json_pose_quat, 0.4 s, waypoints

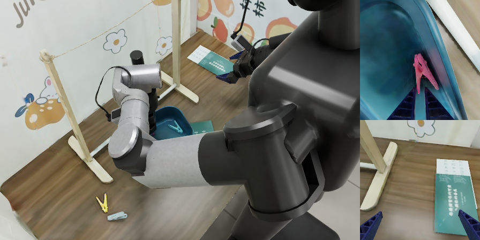R 338 -223 106, 79 11 -60, 15 -99 2, 103. L 392 115 25, 0 0 -100, 74 -67 0, 14. Camera -40 459 929, 36 -41 -84, -76 -65 0
{"right": {"position": [0.338, -0.223, 0.106], "rotation": [0.028, -0.890, -0.073, -0.449], "gripper": 0.103}, "left": {"position": [0.392, 0.115, 0.025], "rotation": [0.000, -0.915, -0.404, 0.000], "gripper": 0.014}}

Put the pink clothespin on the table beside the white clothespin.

{"left": {"position": [0.389, 0.116, 0.023], "gripper": 0.000}}
